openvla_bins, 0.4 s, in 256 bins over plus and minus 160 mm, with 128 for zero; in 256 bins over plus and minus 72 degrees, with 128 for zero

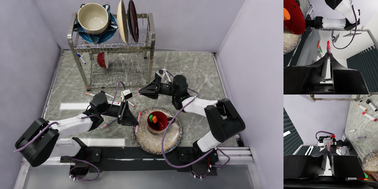R -1 -19 847, -98 -18 10, -1 52 85, 10. L -23 123 768, 98 18 -8, 2 -52 -85, 10. Camera 956, 2 -51 -86

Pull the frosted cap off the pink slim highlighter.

154 134 133 129 136 131 0 105 129 141 126 117 127 0
